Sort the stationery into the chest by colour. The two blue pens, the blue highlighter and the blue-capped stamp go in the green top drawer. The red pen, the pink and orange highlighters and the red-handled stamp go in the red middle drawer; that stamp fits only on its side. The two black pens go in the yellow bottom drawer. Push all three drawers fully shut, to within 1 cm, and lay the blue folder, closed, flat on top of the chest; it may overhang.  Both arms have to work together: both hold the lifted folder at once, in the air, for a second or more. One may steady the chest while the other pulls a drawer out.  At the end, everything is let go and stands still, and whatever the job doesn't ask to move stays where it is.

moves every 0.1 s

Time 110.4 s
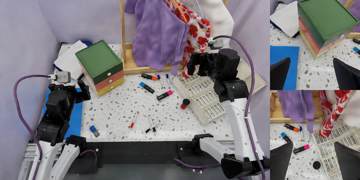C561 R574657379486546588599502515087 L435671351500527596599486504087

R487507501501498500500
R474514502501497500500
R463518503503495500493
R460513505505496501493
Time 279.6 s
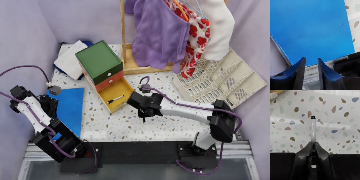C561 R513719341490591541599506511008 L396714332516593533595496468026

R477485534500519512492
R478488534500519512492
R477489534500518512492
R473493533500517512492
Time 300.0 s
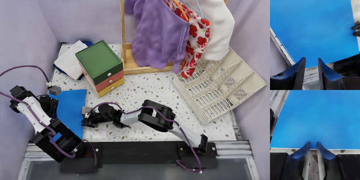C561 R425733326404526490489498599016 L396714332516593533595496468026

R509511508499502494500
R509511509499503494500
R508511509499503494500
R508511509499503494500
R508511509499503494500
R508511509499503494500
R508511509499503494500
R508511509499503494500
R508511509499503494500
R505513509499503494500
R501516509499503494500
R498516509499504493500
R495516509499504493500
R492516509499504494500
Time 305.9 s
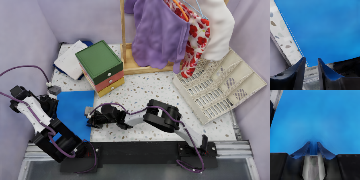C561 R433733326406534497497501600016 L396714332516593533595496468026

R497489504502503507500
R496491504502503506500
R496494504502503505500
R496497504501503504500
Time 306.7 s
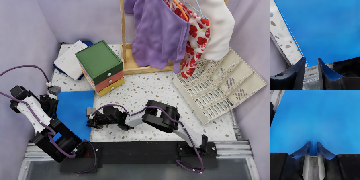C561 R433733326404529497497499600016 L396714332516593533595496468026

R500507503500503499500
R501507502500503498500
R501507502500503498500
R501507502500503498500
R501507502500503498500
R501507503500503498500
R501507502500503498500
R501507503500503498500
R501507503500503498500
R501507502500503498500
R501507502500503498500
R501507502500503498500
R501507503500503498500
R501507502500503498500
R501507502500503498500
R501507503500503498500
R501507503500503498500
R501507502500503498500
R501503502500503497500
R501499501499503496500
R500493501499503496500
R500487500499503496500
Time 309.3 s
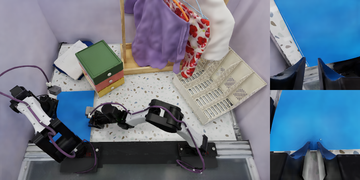C561 R436733325408540497498503600016 L396714332516593533595496468026

R490439502502502506500
R484436504504502512500
R480436505506502516500
R479436506506502517500
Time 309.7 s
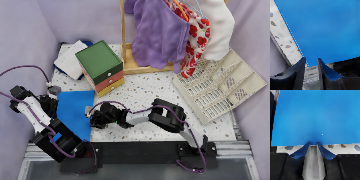C561 R438733325411546496498505600016 L396714332516593533595496468026

R479436506506502517500
R479436506506502517500
R479436505506502517500
R479436506506502518500
R480436506506501518500
R480438506506501518500
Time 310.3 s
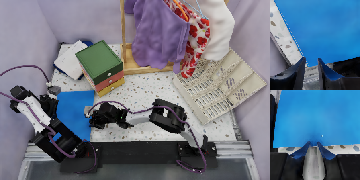C561 R437730325410544498499504600016 L396714332516593533595496468026

R482444506506500517500
R486459504505500514500
R491479502503500509500
R495494501502500505500
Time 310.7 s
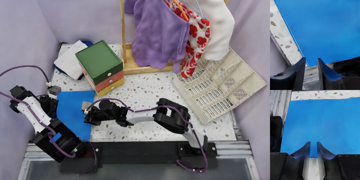C561 R433717326406534500500500600016 L396714332516593533595496468026

R497500501
R498503501
R500506500
R501508500
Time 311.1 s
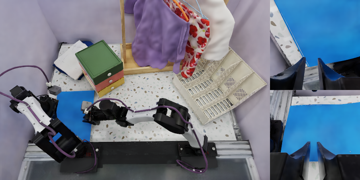C561 R432715326405530500500499600016 L396714332516593533595496468026

R501510500
R502511500
R502511500
R502510500
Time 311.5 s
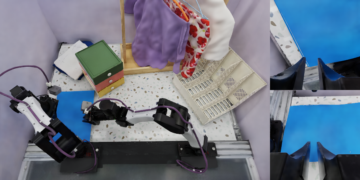C561 R432715326405530500500499600016 L396714332516593533595496468026

R502509500
R502507500
R502505500
R501504500
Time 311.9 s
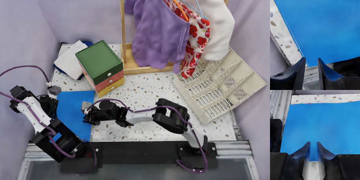C561 R432716326405531500500499600016 L396714332516593533595496468026

R501503500
R501503500
R501503500
R501502500
R501502500
R501502500
R501502500
R501502500
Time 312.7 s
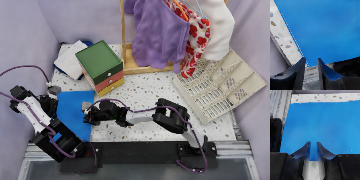C561 R432717326405531500500499600016 L396714332516593533595496468026

hold
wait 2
R515497504499500498500
R529494508499501497500
R527492508
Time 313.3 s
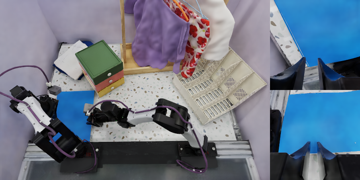C561 R437723326407538500500502600016 L396714332516593533595496468026

R530474513501501501504
R530459517503501504500
R525463513503500504500
R528465513502500503500 L510503504501507503500
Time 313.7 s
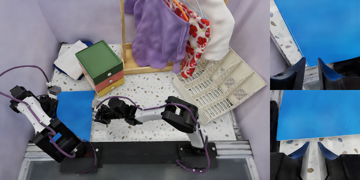C561 R446720329408540502503502600019 L396714332516593533595496468026

R531469512502500502500 L520507509502514506500
R528478508 L518507508502513506500
R531475511501499500506 L520509510503516509500
R532472512502499500506 L517510511503517511500
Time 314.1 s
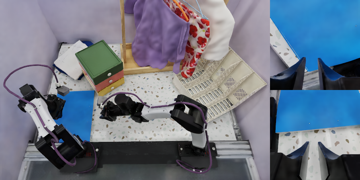C561 R455716333409542504505501600022 L404715335517593534589500455026

R527477508 L513510509502514510500
R532476510501499500500 L516510510502516511508
R534477509501499500500 L515510511502516512508
R529483506 L511510509502513510506
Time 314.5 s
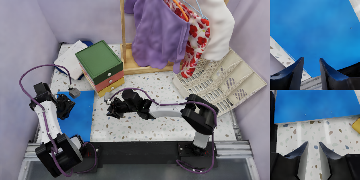C561 R464713336411544505507501600024 L411718338516593532579507439033

R532480509501499500505 L515509509501515511500
R534478509501499500505 L515510509502515511500
R529483506 L512509507501512510500
R533480508501499499500 L516510506500514510507
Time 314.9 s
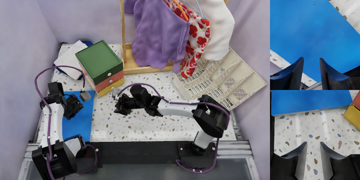C561 R473710340412546507509501600029 L418720340516594530566512426034

R534480507501498499500 L517509507500514511507
R529486503501497498500 L514508506500511510505
R534484506501498498506 L517509504499513510500
R536485505500498498506 L517510504500513511500
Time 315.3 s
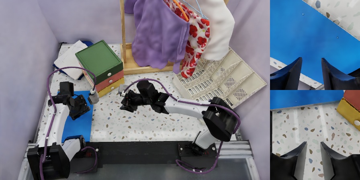C561 R482707343413549508510501600032 L426722341514596526552515416040

R530488502 L513509504500510509500
R535486506500499498500 L518511504499513509507
R536486504500498498500 L518511505499513510507
R529489501500497498500 L514510505499511509506
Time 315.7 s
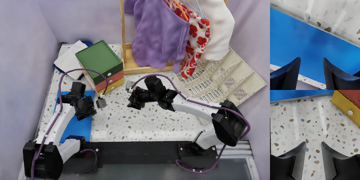C561 R492705347415551510512500599034 L434724342512597521535516408047

R534487503500498498505 L518511504499513510500
R536488502500497498505 L519511504499513510500
R529490500499497498500 L515509504500510509500
R519490499 L517505500497511509509
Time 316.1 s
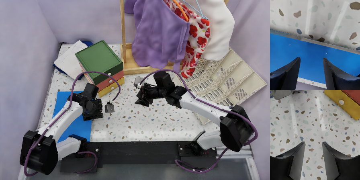C561 R502703351417554512514500599038 L442727342509598516518514403048

R506492493500495501500 L517500498495509509509
R501492492500495502500 L521493492489510509513
R500490494501496503500 L524485486485510509507
R499489495501497503500 L515491486486505508508
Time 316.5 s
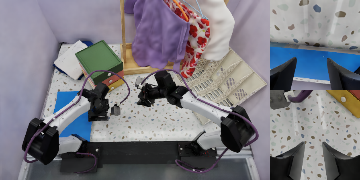C561 R503704349417555510512501599038 L450726341504600506506505400062

R499490496501497503500 L508502483487503507500
R499492498 L499519485490500505500
R499495500 L497525489494500504500
R499497501 L497526493497500502500
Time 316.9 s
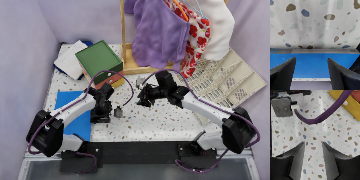C561 R502702348416553507509501600038 L450730337500600496504496400065

R500498502 L498525497
R500498502 L501521501
R500498503 L501519503
R500498503 L500516502
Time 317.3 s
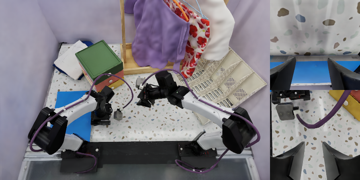C561 R502702348416553507509501600038 L450736336500600495504495400065

R500498502 L500515502
R500498502 L499514501
R500498502 L499514500
R500498502 L498514500
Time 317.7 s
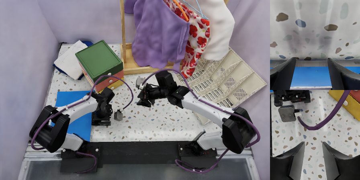C561 R502702348416553507509501600038 L450739337500600496504496400065

R500498502 L498512500
L498509500
L498507500
L497505499
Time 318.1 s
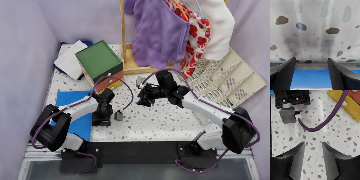C561 R502701348415553508510501600038 L451740337501600496504496400065

L497505498
L496505498
L497505498
L497504498
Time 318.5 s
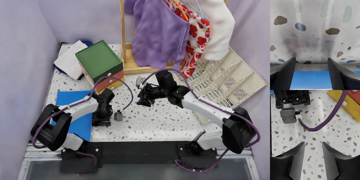C561 R502701348415553508510501600038 L450741337500600496504496400065

L498502499
hold
hold
hold
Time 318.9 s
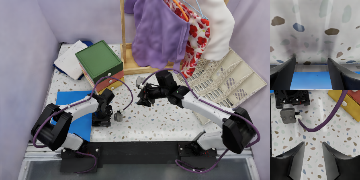C561 R502701348415553508510501600038 L450741336500600495504495400065

L494499501500501501500
L490498502500502501500
L485498503
L484497503
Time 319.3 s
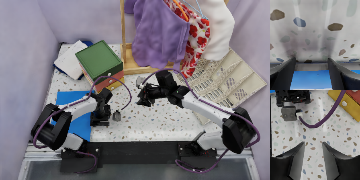C561 R502701348415553508510501600038 L447742337500600495504495400065

L483496504501503500500
L483496506501504500500
L481496505501504500500
L480497505501504501500
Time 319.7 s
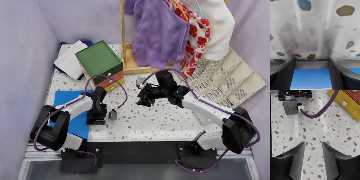C561 R502701348415553508510501600038 L442742339500600495503495400065

L480497504501504501500
L481496504501504501500
L480496505501504501500
L480496505501504501500
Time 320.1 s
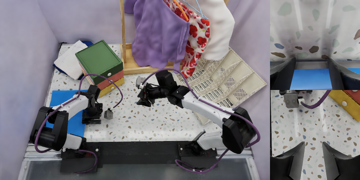C561 R502701348415553508510501600038 L436742340501600495502495400065

L480496504501503501500
L480496504501503501500
L481496504501503501500
L483496503501503501500
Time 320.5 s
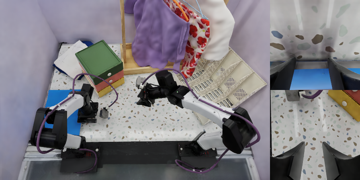C561 R502701348415553508510501600038 L430742341501600495502495400065

L486496503501503501500
L488496503501503501500
L489496503501503501500
L490496503501503501500
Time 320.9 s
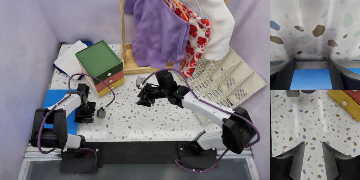C561 R502701348415553508510501600038 L427742342501600495500495400065

L490496503
L493496503
L495496502501500501500
L497496501501497501500
